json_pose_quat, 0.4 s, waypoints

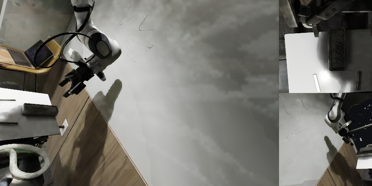R 409 23 188, -43 3 -90, -7 -100 0, 89. Camera 170 -483 513, 83 50 -24, 55 -63 55
{"arm": {"position": [0.409, 0.023, 0.188], "rotation": [0.005, -0.975, 0.034, 0.220], "gripper": 0.089}}

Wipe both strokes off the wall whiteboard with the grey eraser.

{"arm": {"position": [0.365, 0.027, 0.094], "rotation": [0.007, -0.958, 0.027, 0.286]}}
